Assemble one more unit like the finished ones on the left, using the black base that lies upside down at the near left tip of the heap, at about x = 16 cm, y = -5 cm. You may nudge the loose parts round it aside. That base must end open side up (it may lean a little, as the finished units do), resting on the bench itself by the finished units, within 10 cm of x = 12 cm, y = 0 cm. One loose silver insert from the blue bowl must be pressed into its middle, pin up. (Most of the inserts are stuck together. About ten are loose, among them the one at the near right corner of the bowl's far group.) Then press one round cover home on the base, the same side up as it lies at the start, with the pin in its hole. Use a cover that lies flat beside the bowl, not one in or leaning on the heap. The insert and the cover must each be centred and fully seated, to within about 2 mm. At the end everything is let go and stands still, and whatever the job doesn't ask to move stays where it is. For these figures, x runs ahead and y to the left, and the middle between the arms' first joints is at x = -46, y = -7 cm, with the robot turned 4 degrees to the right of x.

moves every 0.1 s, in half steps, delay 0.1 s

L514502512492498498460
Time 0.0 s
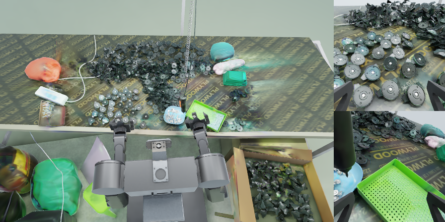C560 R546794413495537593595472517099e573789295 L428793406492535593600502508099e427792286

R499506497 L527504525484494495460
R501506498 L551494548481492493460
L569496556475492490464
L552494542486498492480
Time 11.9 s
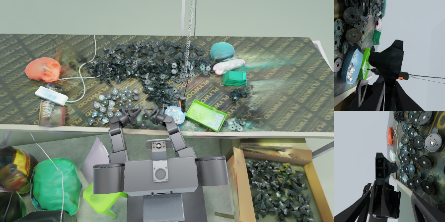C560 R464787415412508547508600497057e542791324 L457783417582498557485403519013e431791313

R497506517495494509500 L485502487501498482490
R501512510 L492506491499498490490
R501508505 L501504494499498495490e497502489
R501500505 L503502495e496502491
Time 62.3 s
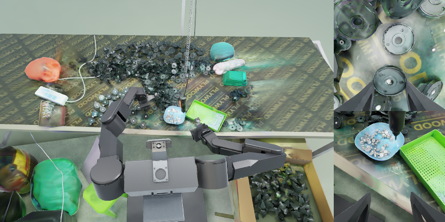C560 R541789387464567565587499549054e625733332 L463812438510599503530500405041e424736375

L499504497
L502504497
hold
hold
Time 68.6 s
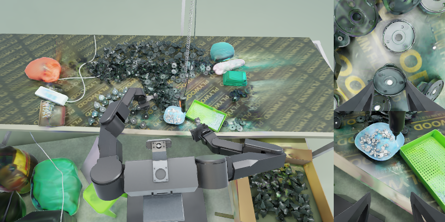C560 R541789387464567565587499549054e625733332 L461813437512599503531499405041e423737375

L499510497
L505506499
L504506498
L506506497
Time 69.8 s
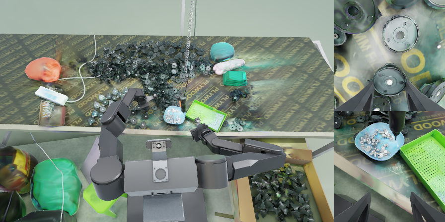C560 R541789387464567565587499549054e625733332 L461815437510599503531499405043e424737375

L502500501500500500512
hold
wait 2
L498476499
L498450496
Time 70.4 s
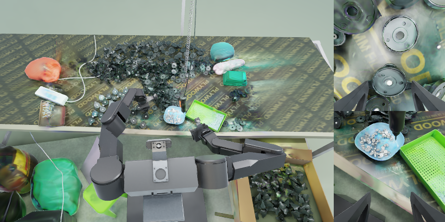C560 R541789387464567565587499549054e625733332 L461815437510599503531499405057e424737375

L495418488504500493500
L467406477
L470448480
L492488491
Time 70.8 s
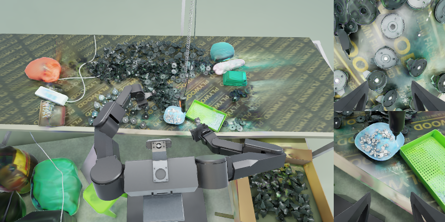C560 R541789387464567565587499549054e625733332 L458799435508600503532500405057e414737371

L504506493
L501506494
L501506494
L501506494
L500504496
hold
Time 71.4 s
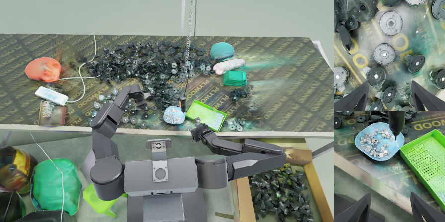C560 R541789387464567565587499549054e625733332 L458799433509600503531500405057e411738370

hold
hold
hold
hold
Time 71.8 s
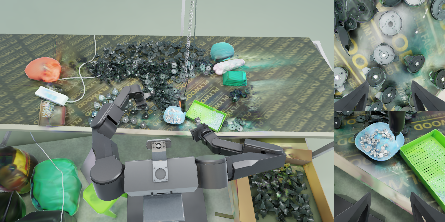C560 R541789387464567565587499549054e625733332 L458799433509600503531500405057e411738370

hold
hold
hold
hold
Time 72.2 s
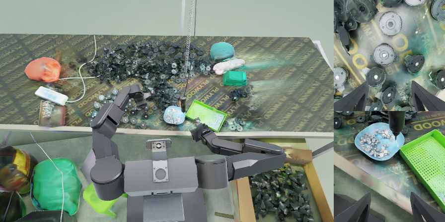C560 R541789387464567565587499549054e625733332 L458799433510600503531500405057e411738370

hold
hold
hold
hold
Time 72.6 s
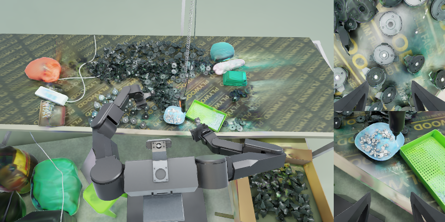C560 R541789387464567565587499549054e625733332 L458799433510600503531500405057e411738370

done
